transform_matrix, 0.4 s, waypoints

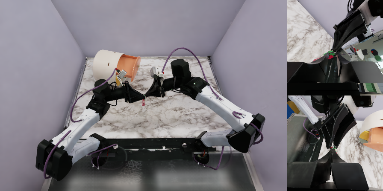R 209 20 301, -10 96 -27, 99 10 -2, 2. L 208 50 288, 24 -97 -1, -65 -17 74, 30. Camera -113 44 852, 49 -1 -87, -1 -100 0
right matrix: -0.013 0.995 -0.104 0.209 0.272 0.103 0.957 0.020 0.962 -0.016 -0.272 0.301; gripper: 0.002
left matrix: 0.721 -0.649 0.244 0.208 0.177 -0.167 -0.970 0.050 0.670 0.742 -0.005 0.288; gripper: 0.030

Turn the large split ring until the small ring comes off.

right matrix: -0.008 0.994 -0.113 0.208 0.278 0.111 0.954 0.021 0.960 -0.023 -0.277 0.299; gripper: 0.000
left matrix: 0.729 -0.639 0.244 0.208 0.172 -0.174 -0.970 0.050 0.662 0.749 -0.017 0.284; gripper: 0.042
